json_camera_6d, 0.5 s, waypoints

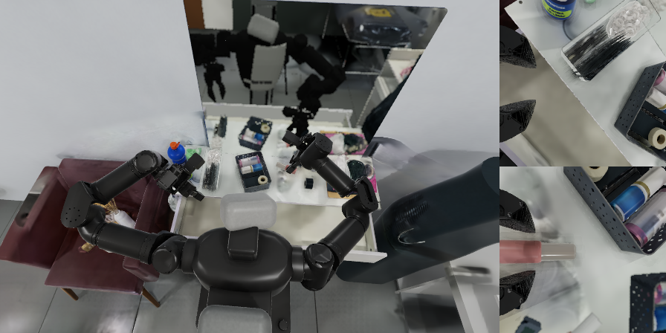R 200 2 1311, -32 40 86, 41 -76 50, 52. L -227 117 1127, 23 31 92, 72 59 -38, 43. Camera 1129, 1 -55 -84
{"right": {"position": [0.200, 0.002, 1.311], "rotation": [-0.854, -0.515, -0.078, 0.412, -0.760, 0.503], "gripper": 0.052}, "left": {"position": [-0.227, 0.117, 1.127], "rotation": [0.658, -0.748, 0.088, 0.716, 0.586, -0.380], "gripper": 0.043}}

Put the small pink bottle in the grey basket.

{"right": {"position": [0.200, 0.011, 1.326], "rotation": [-0.853, -0.516, -0.079, 0.413, -0.760, 0.502], "gripper": 0.052}, "left": {"position": [-0.227, 0.117, 1.127], "rotation": [0.658, -0.748, 0.089, 0.716, 0.585, -0.380], "gripper": 0.042}}
